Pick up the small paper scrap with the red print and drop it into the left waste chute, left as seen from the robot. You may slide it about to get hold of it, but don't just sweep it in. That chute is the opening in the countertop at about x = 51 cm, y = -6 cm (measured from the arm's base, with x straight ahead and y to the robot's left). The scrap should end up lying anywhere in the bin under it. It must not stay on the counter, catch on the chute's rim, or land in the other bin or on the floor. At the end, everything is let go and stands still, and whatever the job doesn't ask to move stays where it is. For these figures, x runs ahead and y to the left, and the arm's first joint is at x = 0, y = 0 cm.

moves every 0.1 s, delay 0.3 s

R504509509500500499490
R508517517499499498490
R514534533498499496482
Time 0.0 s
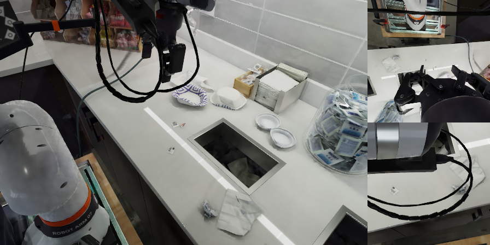C543 R486569367477597511446478581088e404507290

R518548545497498494490
R521562555497498494482
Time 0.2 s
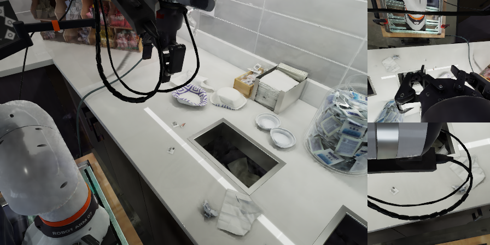C543 R487570367477597511446478581081e405507291

R522571559496498493490
R522576558496499493482
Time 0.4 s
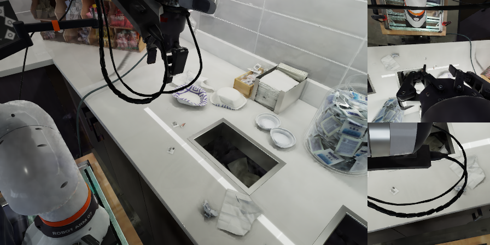C543 R488572369479597510445480581075e406506292

R522579556496499493490
R521582551496499493482
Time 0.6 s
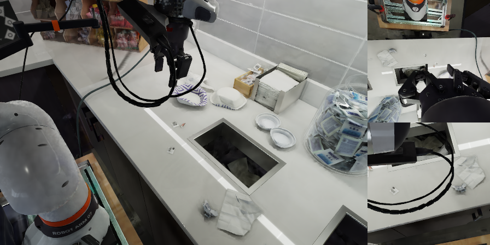C543 R492582379484598508443484580060e411503297

R521584546496499493490
R516566533497499494492
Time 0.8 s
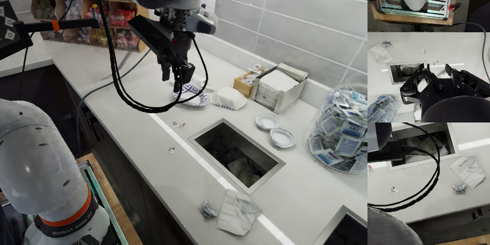C543 R495593387487599506441488580050e418500303

R511546523497499496500
R509536517498499496500
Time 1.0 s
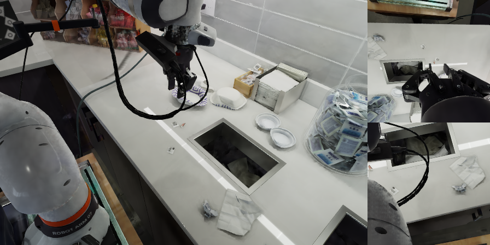C543 R498605395491599504440491580040e425498311

R510532517499500495500
R511543520498500493500
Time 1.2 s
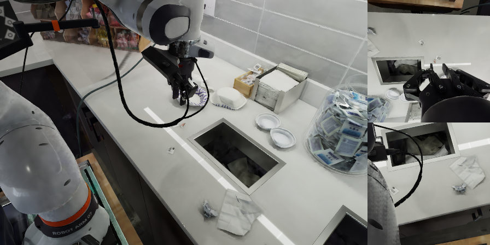C543 R500616399493600502439494579036e432497318

R511557522498499493500
R508547518498499495500
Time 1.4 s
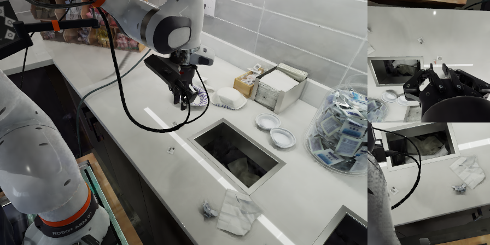C543 R501622401494600501438495579036e436498322

R505533513499500497500
R504514508
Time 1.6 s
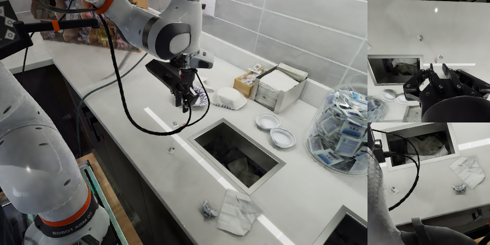C543 R502627403497600500438498578036e440498326

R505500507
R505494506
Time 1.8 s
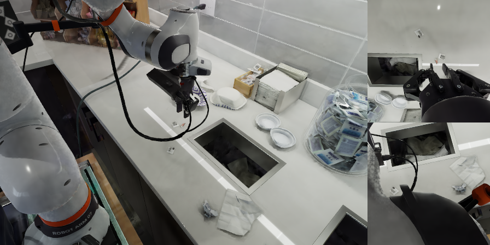C543 R503636405499600499437500578036e445500330

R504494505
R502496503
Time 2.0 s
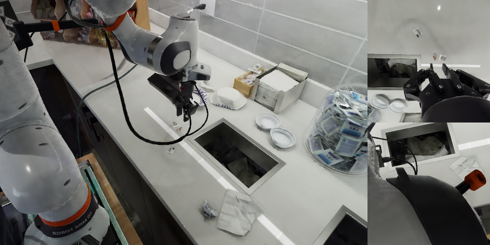C543 R503639406499600498437501578036e448500333

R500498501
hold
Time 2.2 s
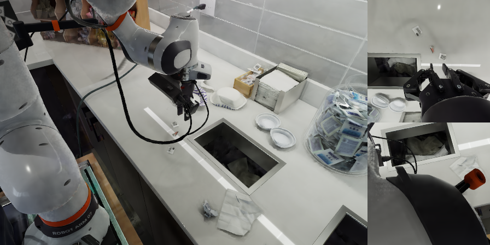C543 R504638406500600499437501578036e448500333

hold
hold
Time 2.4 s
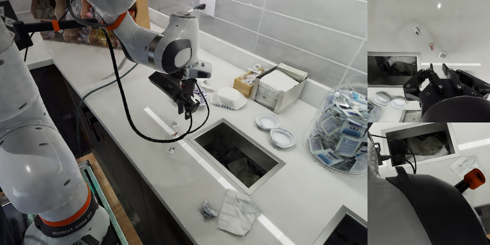C543 R504638407500600499438501578036e448500333

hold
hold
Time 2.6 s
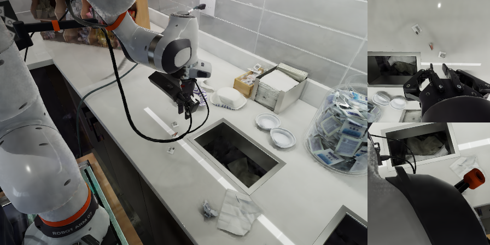C543 R504638407501600499438501578036e448500333

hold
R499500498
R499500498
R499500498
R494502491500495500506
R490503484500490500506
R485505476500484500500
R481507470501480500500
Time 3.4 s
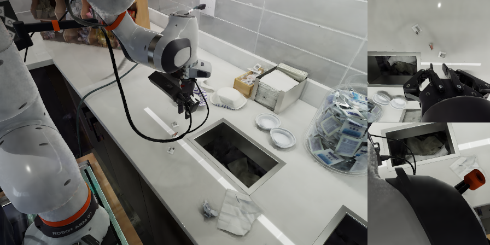C543 R504637407501600499438501578037e447500333

R480510467501477500500
R479514467501476501500
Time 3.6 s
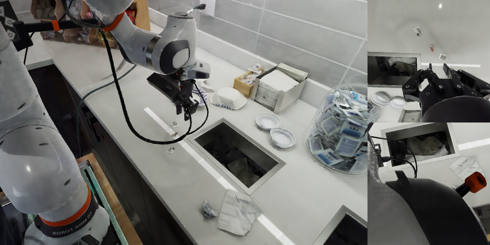C543 R502638405501600498435502576042e446500332

R483518474502478501500
R488521481502480501500
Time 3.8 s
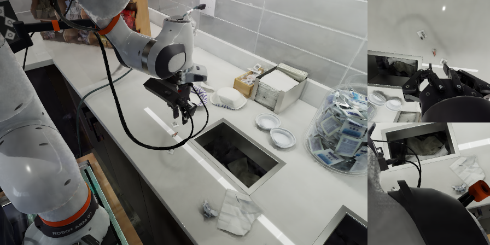C543 R500640401501600498428502569042e444499330

R494520490502486501500
R498518496501492502500
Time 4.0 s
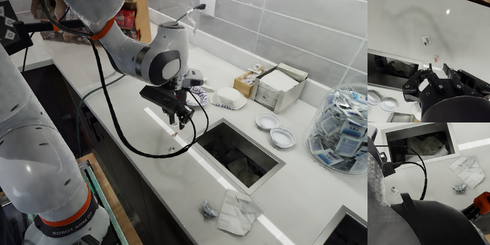C543 R498641397502600498422503562042e443499329

R501515501501495502500
R502514504501497502500
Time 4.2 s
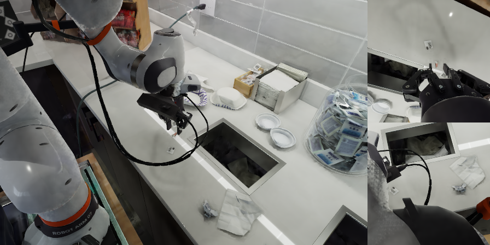C543 R495644393502600498416503554042e442499328

R503514504501497501500
R503513504
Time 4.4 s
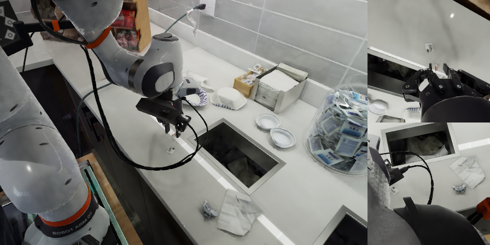C543 R494647392502600499413502550042e442499328

R503512503
R504511503
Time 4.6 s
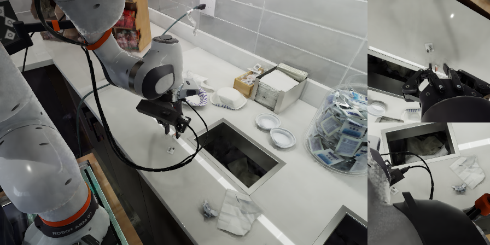C543 R494648392502600499413502549042e443499329

R504509503
R504508502
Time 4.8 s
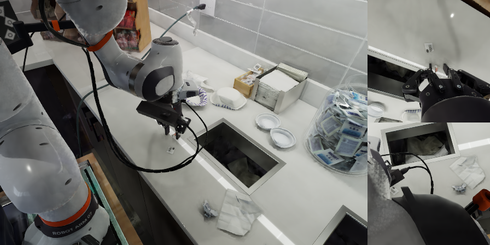C543 R494649392502600499413502549042e444499330

R504507502
R504506502
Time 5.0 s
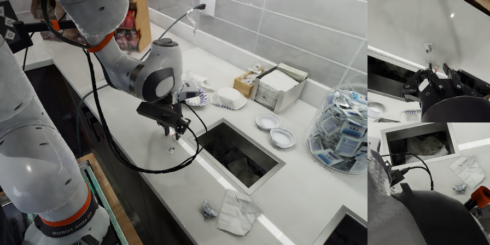C543 R494650392502600499413502549042e445499330

R504506502500499501460
R504506502500499501460
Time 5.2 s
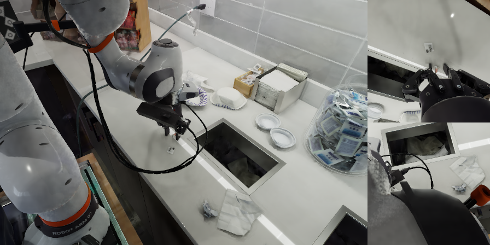C543 R494650392502600499413502549042e445500331

R504506502500499501462
R502504500500499502472e505502504
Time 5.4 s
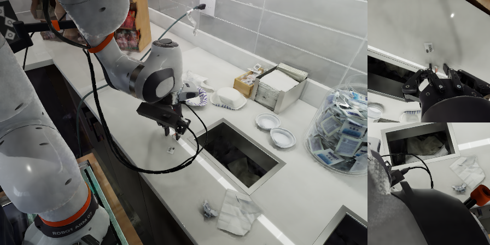C543 R494650392502600499413502549040e445500331

R503504499500499502482
R502504499499500502486
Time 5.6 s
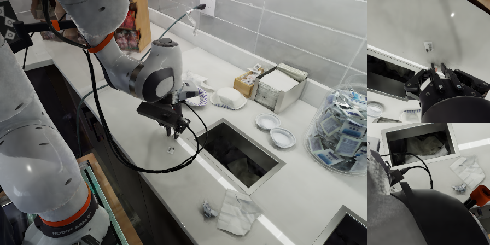C543 R494650393502600500413502548023e445500330

R502504499499500502486
R502504499499500502486
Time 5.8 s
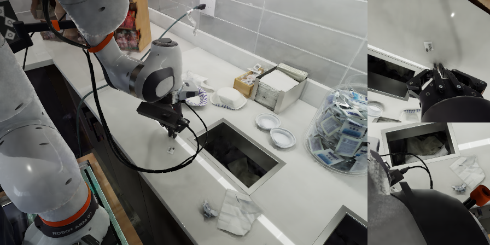C543 R494650393502600500412502548014e445500330

R502504499
R502504499
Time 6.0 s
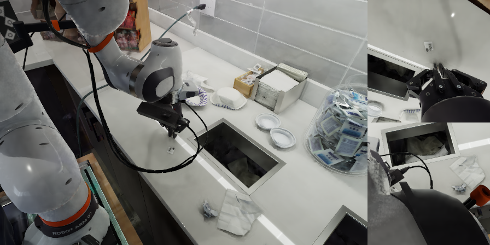C543 R494650393502600500412502548014e445500330

R502504499
R502504499
R502504499
R502504499
R501504499
R500504499
R500500500500500500490
